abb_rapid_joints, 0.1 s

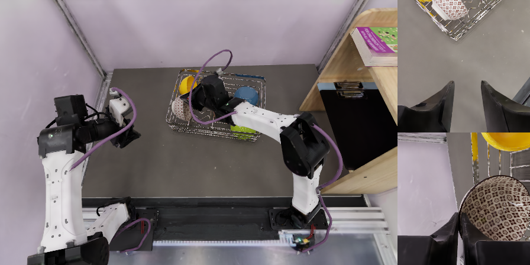R joints 41 114 85 4 2 74, 429 105 188, 70 57 -42, -14 -47 -87, 5. L joints 11 57 70 -65 45 48, 234 246 273, 56 -61 -56, -77 -63 -8, 35. Camera -110 20 854, 49 3 -87, 0 -100 -4
T_ROB_R: MoveAbsJ [41.1,114.0,85.5,4.2,2.4,73.8], vmax, fine, tool0;
T_ROB_R: g_MoveTo 4.7;
T_ROB_L: MoveAbsJ [10.9,56.9,69.8,-64.6,44.7,48.2], vmax, fine, tool0;
T_ROB_L: g_MoveTo 34.7;

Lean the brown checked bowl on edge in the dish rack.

T_ROB_R: MoveAbsJ [41.2,116.0,83.7,8.6,1.7,74.3], vmax, fine, tool0;
T_ROB_R: g_MoveTo 0.0;
T_ROB_L: g_MoveTo 34.6;
